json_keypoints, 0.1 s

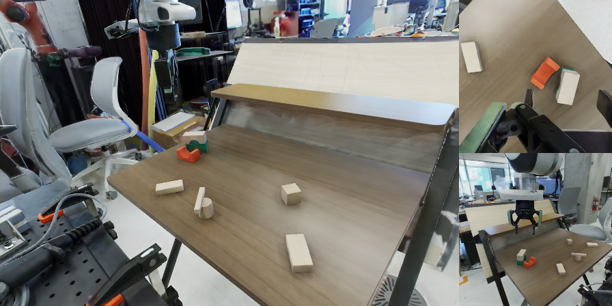R 606 198 180, -2 7 -100, 63 77 4, 72. Camera 283 -398 334, 57 69 -45, 74 -67 -10
{"arm": {"points": [608.3, 190.1, 300.1, 577.5, 162.6, 178.4, 635.4, 233.6, 182.3]}}

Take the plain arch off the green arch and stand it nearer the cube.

{"arm": {"points": [647.9, 199.4, 245.8, 614.7, 170.8, 125.5, 680.4, 231.3, 126.1]}}
